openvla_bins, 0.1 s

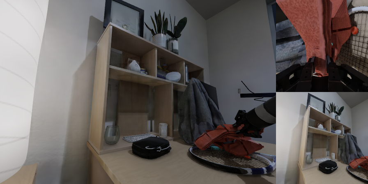R 497 184 558, -1 62 79, -3 79 -62, 21. Camera 239, 3 -99 15

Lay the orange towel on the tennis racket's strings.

128 129 126 128 128 128 0
